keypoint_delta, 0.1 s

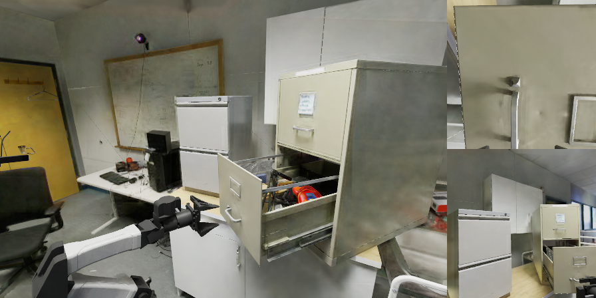R -40 429 669, 85 5 53, 4 -100 4, 74. Camera 663, -1 24 97, 100 3 0

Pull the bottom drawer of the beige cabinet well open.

R501490500502488501498497498
